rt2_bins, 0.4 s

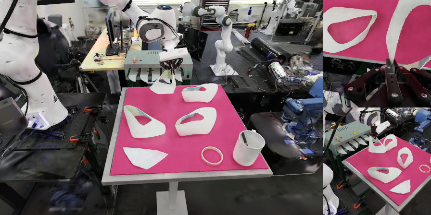R 623 224 156, 15 15 -98, -98 -6 -16, 7. Camera 531 -680 632, 2 78 -63, 100 -4 0

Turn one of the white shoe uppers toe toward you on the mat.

0 128 128 128 128 128 128 254
